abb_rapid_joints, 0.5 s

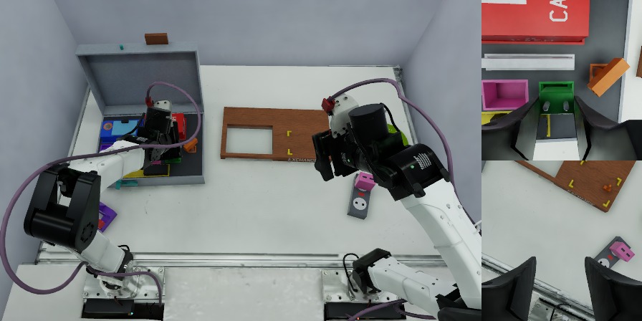R joints 28 58 70 -58 1 1, 227 -189 290, 62 31 -72, 45 -89 0, 54. L joints -16 90 49 -10 -8 -19, 362 218 90, 63 -3 -77, 7 -99 9, 36. Camera -166 6 976, 49 0 -87, 1 -100 0
T_ROB_R: MoveAbsJ [28.1,57.7,70.5,-57.9,1.2,1.0], vmax, fine, tool0;
T_ROB_R: g_MoveTo 54.1;
T_ROB_L: MoveAbsJ [-15.8,89.9,49.0,-10.2,-8.3,-18.9], vmax, fine, tool0;
T_ROB_L: g_MoveTo 35.6;

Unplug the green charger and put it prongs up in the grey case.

T_ROB_R: g_MoveTo 54.5;
T_ROB_L: MoveAbsJ [-13.9,90.7,49.1,-8.8,-6.2,-17.9], vmax, fine, tool0;
T_ROB_L: g_MoveTo 22.7;
